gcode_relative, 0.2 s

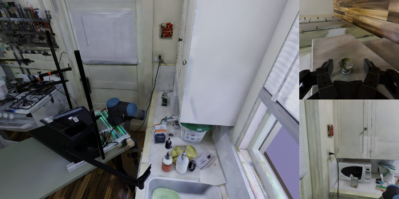R 23 -278 -469, -42 -83 -35, 26 26 -93, 58. Camera -435 -1085 1055, 50 64 -58, 79 -62 0

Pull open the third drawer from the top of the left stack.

G91 G1 X22.1 Y32.0 Z22.7 A4.3 B-4.7 C-0.9 S17.7
